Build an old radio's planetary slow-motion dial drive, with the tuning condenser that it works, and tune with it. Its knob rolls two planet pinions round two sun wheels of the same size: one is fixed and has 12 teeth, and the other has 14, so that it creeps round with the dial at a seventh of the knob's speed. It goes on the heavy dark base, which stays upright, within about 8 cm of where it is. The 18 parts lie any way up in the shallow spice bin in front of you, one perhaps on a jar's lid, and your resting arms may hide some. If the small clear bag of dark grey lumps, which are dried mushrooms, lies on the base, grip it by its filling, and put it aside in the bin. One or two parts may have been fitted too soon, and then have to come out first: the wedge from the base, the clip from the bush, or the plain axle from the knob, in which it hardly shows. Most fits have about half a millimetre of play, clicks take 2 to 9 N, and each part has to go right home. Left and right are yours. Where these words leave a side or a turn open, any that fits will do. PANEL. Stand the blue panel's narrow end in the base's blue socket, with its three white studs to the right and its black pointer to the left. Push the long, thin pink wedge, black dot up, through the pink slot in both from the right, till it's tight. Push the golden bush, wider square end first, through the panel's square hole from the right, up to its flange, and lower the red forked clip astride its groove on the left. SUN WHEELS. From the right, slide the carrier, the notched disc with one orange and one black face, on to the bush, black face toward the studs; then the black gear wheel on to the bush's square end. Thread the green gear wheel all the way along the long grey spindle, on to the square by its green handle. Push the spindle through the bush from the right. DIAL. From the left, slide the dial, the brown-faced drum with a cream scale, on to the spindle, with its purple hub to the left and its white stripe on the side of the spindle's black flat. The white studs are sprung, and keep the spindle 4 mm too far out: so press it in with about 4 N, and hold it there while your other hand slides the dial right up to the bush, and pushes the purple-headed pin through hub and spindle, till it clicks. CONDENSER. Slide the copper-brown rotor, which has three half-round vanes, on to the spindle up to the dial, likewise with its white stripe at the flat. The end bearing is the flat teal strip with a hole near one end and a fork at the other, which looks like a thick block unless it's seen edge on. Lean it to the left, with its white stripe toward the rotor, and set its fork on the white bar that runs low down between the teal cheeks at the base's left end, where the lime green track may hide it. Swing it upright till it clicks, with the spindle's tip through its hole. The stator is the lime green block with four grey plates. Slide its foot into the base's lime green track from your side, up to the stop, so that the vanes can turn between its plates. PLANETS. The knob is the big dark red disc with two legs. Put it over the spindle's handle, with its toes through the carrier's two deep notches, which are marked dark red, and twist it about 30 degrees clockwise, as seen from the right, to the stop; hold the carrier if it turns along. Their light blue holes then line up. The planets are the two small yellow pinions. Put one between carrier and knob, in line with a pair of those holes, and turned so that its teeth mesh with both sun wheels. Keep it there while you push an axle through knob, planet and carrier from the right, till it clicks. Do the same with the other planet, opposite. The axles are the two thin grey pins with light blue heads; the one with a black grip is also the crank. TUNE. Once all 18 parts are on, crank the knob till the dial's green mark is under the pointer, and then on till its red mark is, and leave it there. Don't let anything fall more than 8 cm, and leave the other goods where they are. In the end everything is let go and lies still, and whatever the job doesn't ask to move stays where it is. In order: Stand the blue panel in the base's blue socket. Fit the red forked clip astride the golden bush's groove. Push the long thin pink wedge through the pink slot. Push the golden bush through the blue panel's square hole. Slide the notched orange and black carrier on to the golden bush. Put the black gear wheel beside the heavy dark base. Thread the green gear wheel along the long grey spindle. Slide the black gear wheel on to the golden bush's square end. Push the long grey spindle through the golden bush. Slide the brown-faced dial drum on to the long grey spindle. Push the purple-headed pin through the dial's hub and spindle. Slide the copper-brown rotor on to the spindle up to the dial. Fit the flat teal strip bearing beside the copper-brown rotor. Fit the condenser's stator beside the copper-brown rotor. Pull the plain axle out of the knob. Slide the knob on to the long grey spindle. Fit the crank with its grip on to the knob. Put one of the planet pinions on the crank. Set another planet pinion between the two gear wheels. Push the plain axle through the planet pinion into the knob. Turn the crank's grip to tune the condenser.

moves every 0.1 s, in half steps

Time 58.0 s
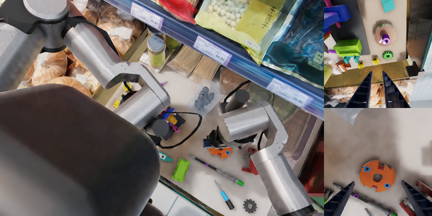C570 R551715294500600500599500511095e564631234 L472691316478594525428502431020e442607337

L403546489521510524500
L428534493517506518500e532502483
L452522494510504510500e534484486
L481506504506504505500
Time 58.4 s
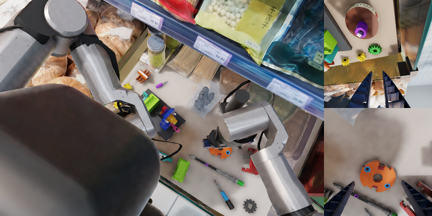C570 R551715294500600500599500511095e564631234 L456698314468587538424501434020e448609334

L493500500
L500498500
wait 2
R500510500
R500520500
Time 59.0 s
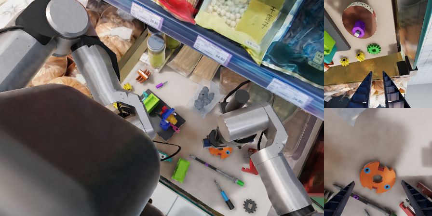C570 R551716295500600501599500512095e564632234 L456698314468587538424500435020e449609334

R499526498
R498526497
R499522498
R501518497
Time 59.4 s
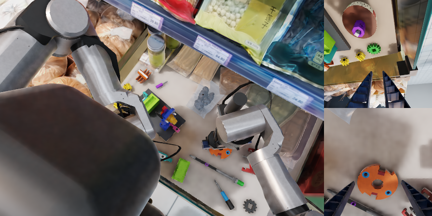C570 R551721295500600500599500511095e563633235 L456698314468587538424500435020e449609334

R501510497502500499460
R501506497500500500460
R499502498500502500460
R499502498500502500460
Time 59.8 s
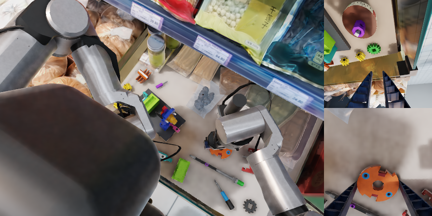C570 R551721295500600501599500511081e563634234 L456698314468587538424500435020e449609334

R498502497500500500460
hold
hold
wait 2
R499492496
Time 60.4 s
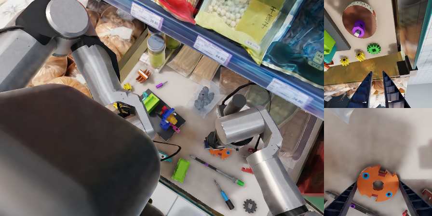C570 R551721294500600501599500511081e563634234 L456698314468587538424500435020e449609334

R498482494
R493448493498506501490
R486420490497510502490
R469408490491536511490
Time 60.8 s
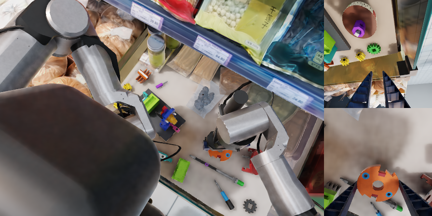C570 R547710290496600497600504501081e565630233 L456698314468587538424500435020e449609334

R450408481484560518490
R446410481482566520490
R446412481480566521490
R447422483480566521490
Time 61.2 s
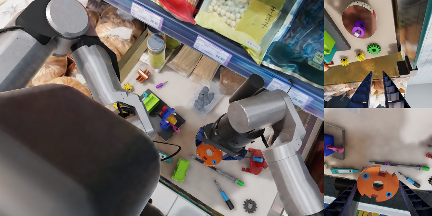C570 R535692285476596487586515451081e567627233 L456698314468587538424500435020e449609334

R448430484479566519490e519466492
R448444484474564518490e519464492
R456454489470562516490
R453468491468562517490
